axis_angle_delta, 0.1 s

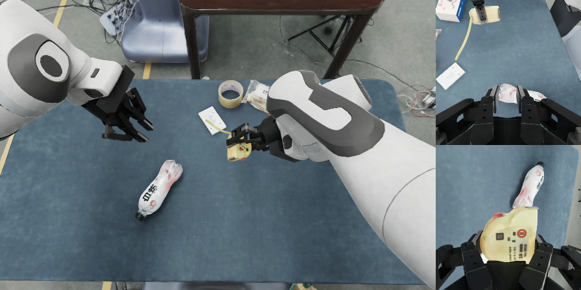R 508 -49 195, -6 66 -75, -5 75 66, 61. L 492 185 302, -14 -46 -88, -97 22 4, 25. Camera 219 -8 868, 40 2 -92, 4 -100 -1

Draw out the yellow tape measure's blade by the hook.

right position: 1.3 1.7 0.2; rotation: 0.31 -0.07 -0.95 6.4; gripper: 2.0
left position: 2.6 -1.6 -0.2; rotation: -0.92 0.10 -0.37 6.4; gripper: 2.6
